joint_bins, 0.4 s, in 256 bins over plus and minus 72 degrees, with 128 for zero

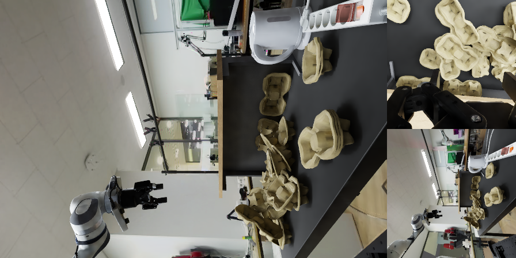R joints 5 -25 15 -119 3 104 14, 428 177 508, 17 -1 -99, -9 100 -2, 82. Camera -30 -588 298, 73 68 11, 7 9 -99

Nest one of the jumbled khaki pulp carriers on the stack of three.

134 132 121 124 131 131 89 238
